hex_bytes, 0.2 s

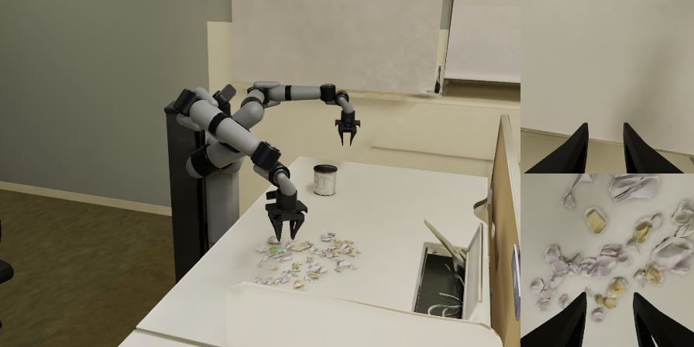R 70 704 1424, -1 100 -1, 94 1 33, 38. L 358 693 2270, 0 100 -1, -99 0 12, 28. Base. Camera 823, 0 34 94, 100 0 0

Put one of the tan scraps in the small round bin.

89579E95C80B7F8590960800800800800800800AF5800800800
